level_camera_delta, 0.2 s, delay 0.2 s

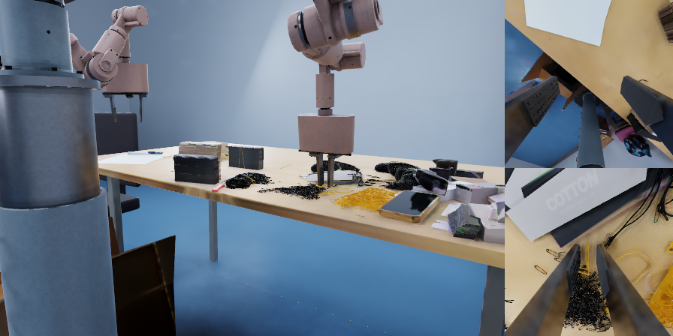R 201 203 916, 6 99 8, 80 0 -60, 20. L -429 41 1194, 1 100 3, 99 -1 10, 82. Camera 216, 0 18 98, 100 0 0

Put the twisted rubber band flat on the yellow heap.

R499500501500500500493 L500500500500500500500
